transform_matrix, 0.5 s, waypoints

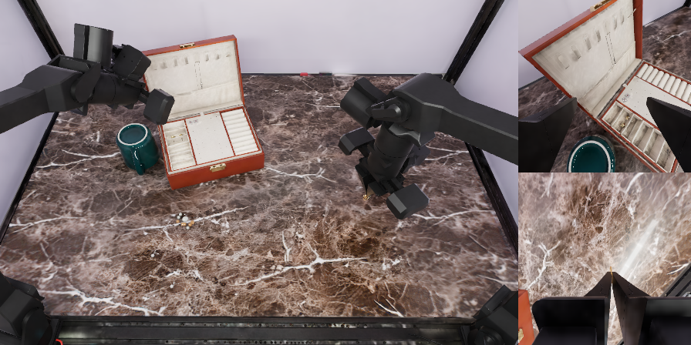R 253 -213 130, 0 0 -100, -89 -46 0, 0. L 467 235 181, 65 -39 -66, -55 -83 -6, 82. Camera -121 0 721, 58 1 -82, 2 -100 0
right matrix: 0.458 -0.889 -0.004 0.253 -0.889 -0.458 -0.002 -0.213 0.000 0.005 -1.000 0.130; gripper: 0.000
left matrix: 0.523 -0.554 0.648 0.467 -0.400 -0.831 -0.387 0.235 0.753 -0.057 -0.656 0.181; gripper: 0.082

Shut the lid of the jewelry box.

right matrix: 0.458 -0.889 -0.002 0.253 -0.889 -0.458 -0.001 -0.213 0.000 0.002 -1.000 0.130
left matrix: 0.465 -0.399 0.791 0.507 0.019 -0.888 -0.459 0.288 0.885 0.228 -0.406 0.237
